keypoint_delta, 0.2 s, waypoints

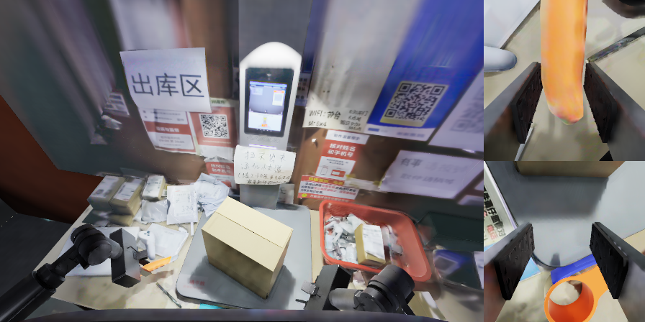R 202 817 249, -23 92 33, 55 -16 82, 45. L -349 867 350, 21 97 12, 42 2 -91, 33. Base. Camera 924, 0 68 73, 100 0 0

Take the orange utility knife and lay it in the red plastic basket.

R410500460498501496502499504 L594501508486499512538497456 B500500500
